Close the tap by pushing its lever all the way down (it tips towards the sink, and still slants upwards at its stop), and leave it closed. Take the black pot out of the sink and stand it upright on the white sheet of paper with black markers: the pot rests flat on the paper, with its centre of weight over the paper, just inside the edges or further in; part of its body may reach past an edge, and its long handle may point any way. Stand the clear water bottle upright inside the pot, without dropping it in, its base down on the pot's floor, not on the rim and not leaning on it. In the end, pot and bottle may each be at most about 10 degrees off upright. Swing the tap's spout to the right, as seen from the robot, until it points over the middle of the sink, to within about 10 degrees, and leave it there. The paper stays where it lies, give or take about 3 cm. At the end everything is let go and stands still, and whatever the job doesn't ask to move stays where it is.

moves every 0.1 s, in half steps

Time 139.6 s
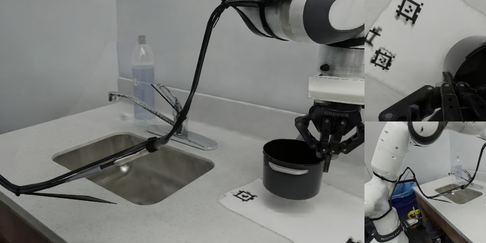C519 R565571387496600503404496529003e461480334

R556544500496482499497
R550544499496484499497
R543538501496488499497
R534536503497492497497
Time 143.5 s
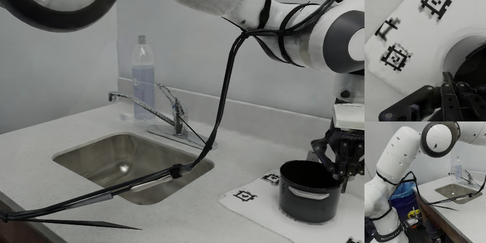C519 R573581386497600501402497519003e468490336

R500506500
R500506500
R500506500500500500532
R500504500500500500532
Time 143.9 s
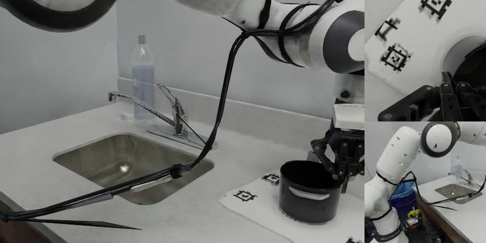C519 R573581386497600501402497519009e468490336

R500502500500498500530
R500500500500498500521
R502474501500498500512
R502448499
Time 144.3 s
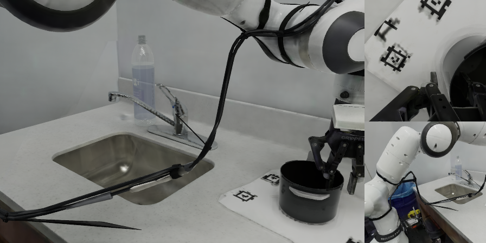C519 R573581386497600501402497519035e468490336

R497422505
R489406510502500501500
R470418529506500502495
R450436549510500501495
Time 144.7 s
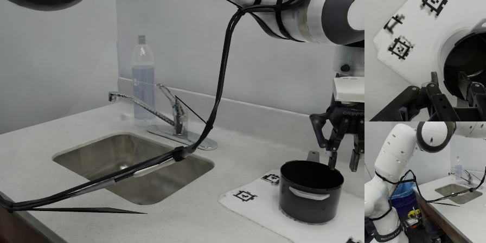C519 R573569388500600502402499519031e465485335

R432458563514500502500
R419472572518500503500
R416476575522502502500
R417476571522502502500
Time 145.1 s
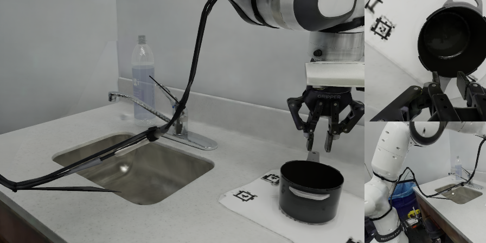C519 R564565398501600508402499518030e459478336

R416474569523502500493
R418472570523502500493
R418470570523502500495
R417470571523502500500
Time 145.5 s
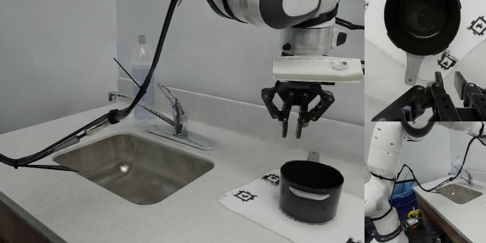C519 R553561408503598517402499519023e452471334

R419468572521502499500
R422468571521502499500
R421468572521502497492
R423468573523502498492
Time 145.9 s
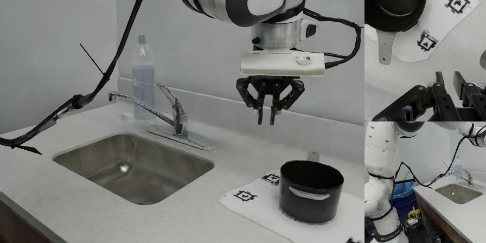C519 R543558418505597526402500519018e445466333

R424468571523502500495
R426466572521502499500
R428464572521502499500
R429464575521502497500
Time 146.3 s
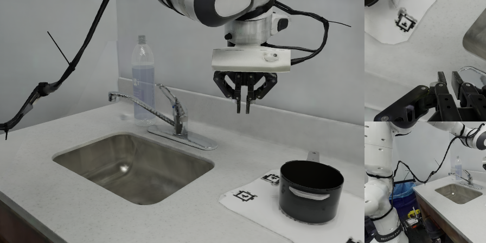C519 R532554428507594534402500519015e439462333

R428464576521502497493
R428464576521502497493
R429464575521502499494
R429464575523502500500
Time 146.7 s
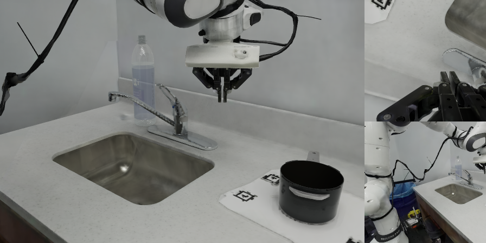C519 R522551439509590542402501520008e434460332

R431464575523502500500
R431464575521500499500
R432464577519500499494
R432466579519500499494
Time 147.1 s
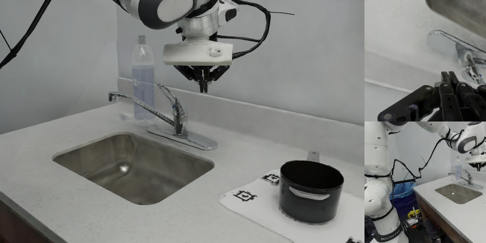C519 R512548449511586550402501519003e430458333

R433466582519502499500
R435472584518502501500
R437476585516502500500
R440478588516502502500
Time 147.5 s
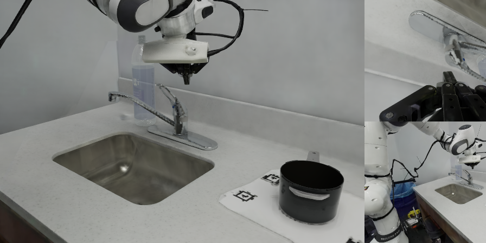C519 R501545459513582555402502520001e428458334

R443482591514502502499
R446488596514500502499
R450494598512500501499
R455504602510500501499
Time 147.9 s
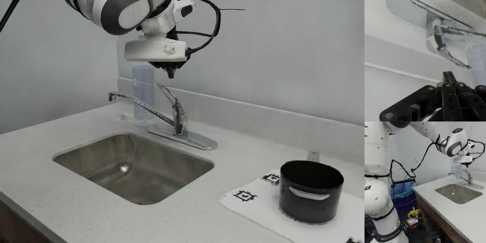C519 R491544469514579560402502520001e426458337

R460510607510500503499
R472532600508500502499
R486550593506500502499
R499554551
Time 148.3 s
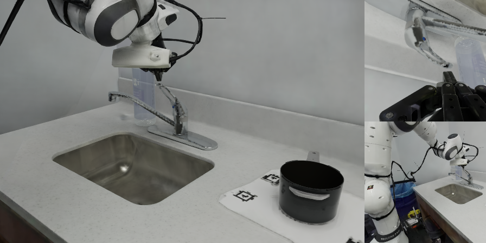C519 R483548479514577562402501520001e427461342

R505548520
R509534504
R503532488
R501528482
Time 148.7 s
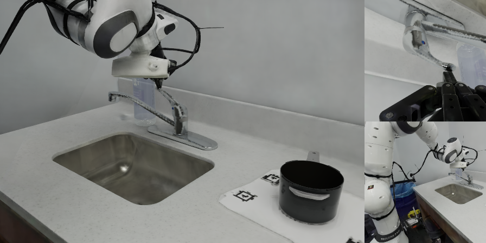C519 R484553479515577562402502521001e428462344

R498528477
R497522479
R497518481
R496516484
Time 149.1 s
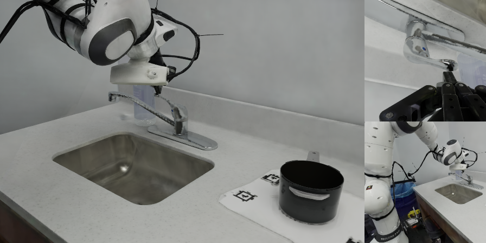C519 R483556475515577562402502522001e429462343

R495518488
R494518490
R495522488
R493524486498496506499
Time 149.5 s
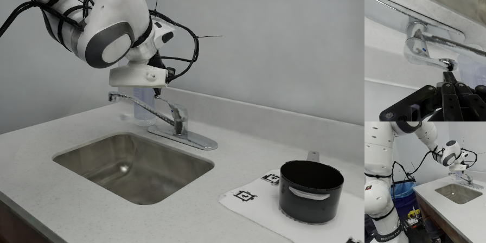C519 R483556475516576563402502522001e429462343

R493524486497496505499
R495524488497496505499
R495524488496496507499
R495524488496496507499
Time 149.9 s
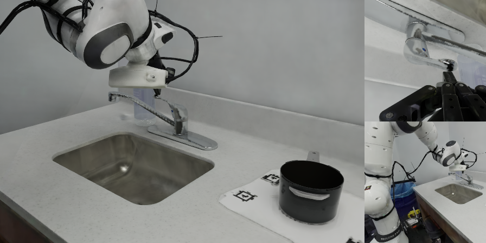C519 R483556475516575564402502522001e429462342

R495524488496496507499
R495524488494496507499
R495524488495496505499
R495524488495496505499
R494502498495496505499
R494480509495496505499
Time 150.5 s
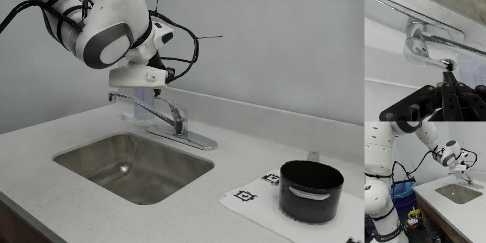C519 R483556474516575564402502522001e429462342

R475476524485500509499
R460472543479504511499
R444482558472510513499
R436494570468512512499
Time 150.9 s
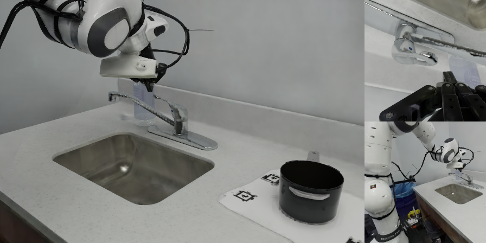C519 R476555477514582556403501523001e424461344

R439516569466514512499
R446532571468514510499
R464558559475512508499
R477576548484508504499
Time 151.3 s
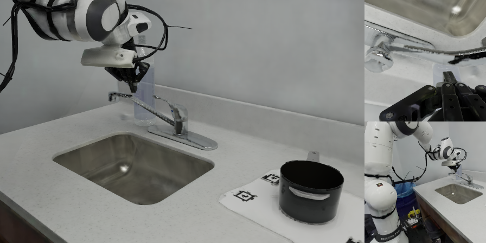C519 R464558483513589543404500529001e421463349

R489564510489506501499
R496542474494504500499
R499518442
R497504415
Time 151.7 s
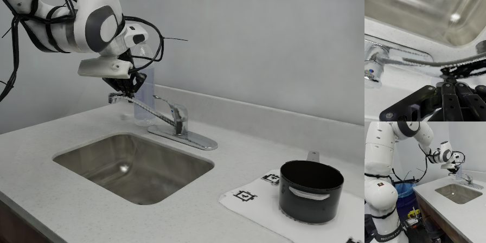C519 R463565481513590542405500530001e420464351

R496494398
R500488388
R505486386
R518488393
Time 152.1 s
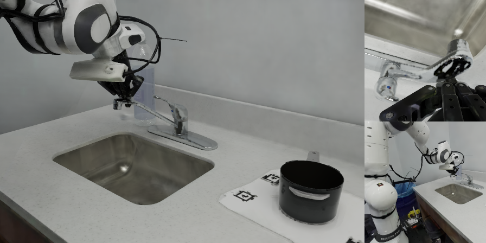C519 R463564467514590540405501532001e418458342

R528490402
R528492425
R527494443
R503466488504492501499
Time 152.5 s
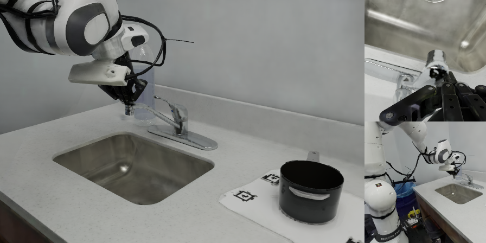C519 R466563455514591540405501532001e416455334

R482438528508490502499
R484426562518482501499
R490426584527474501499
R507436599533468500499
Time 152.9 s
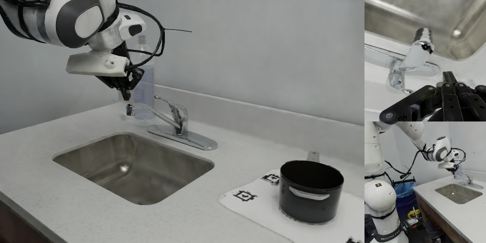C519 R464555460511587548403498525001e415454332

R524446605537466499499
R535454612540464498540
R537460621542462498540
R537462627544462499540
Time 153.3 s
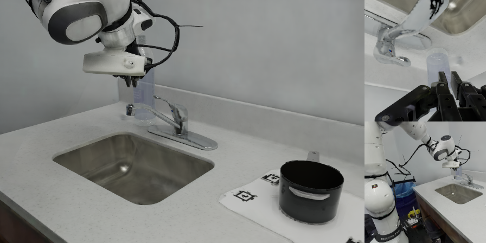C519 R466549469503577564401496509017e417455335

R536458633546462499540
R527466610535472501540
R524462607534472503540
R516460603532472502540
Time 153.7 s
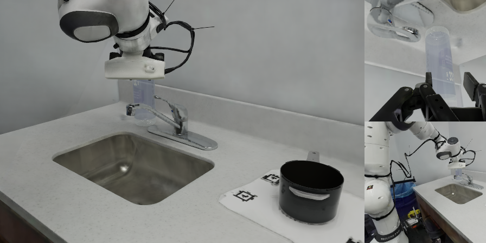C519 R470547479496567574400498497052e424459340

R515456601534472505540
R515460585530478506532
R515462578528480505523
R514462572526482505514
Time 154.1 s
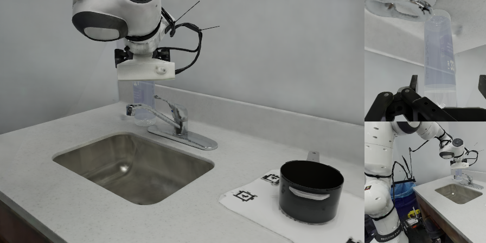C519 R472545486490560579401500488085e429462343

R511460569525482507505
R510460567525484507500
R512462563523484506500
R513462559523486506500
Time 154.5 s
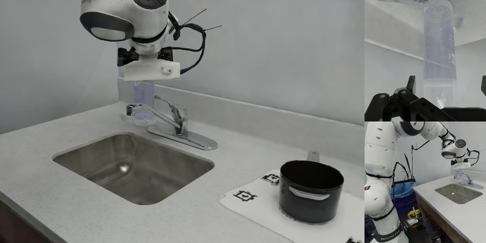C519 R472543490486556581401500483088e431464345

R513462559523486506500
R513462555523486506500
R512464549521488506500
R511466544519492507500
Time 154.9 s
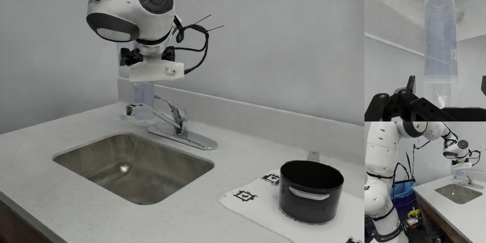C519 R473543492484554583402501480088e433466346

R510466540517492506500
R507466537515494506500
R507466535515494506500
R507466535515494506500
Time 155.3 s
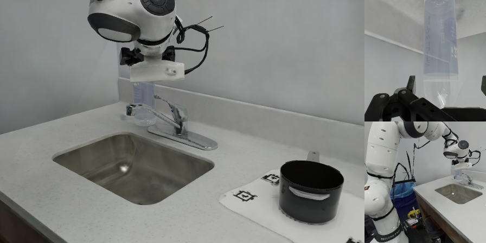C519 R472542494482552584402500479088e434466346

R510470532513494505500
R514476524510496503500
R512482516506498502500
R504488509
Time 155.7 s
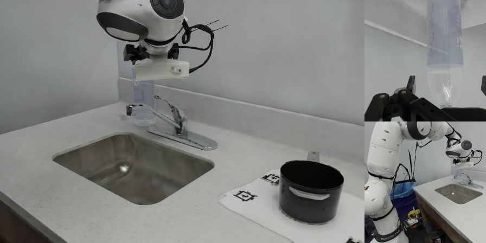C519 R474539497479547586403499477088e437468347

R497494503
R494498498
R495500497
R497502495
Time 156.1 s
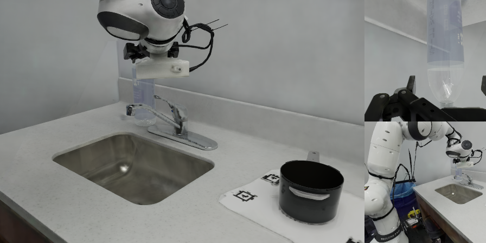C519 R474538498479547586403499476088e437468347

R500502494
R500502494
R498502493
R498502493
R500502494
R500502494
R498502493
R498502493
R499502496
R499500496
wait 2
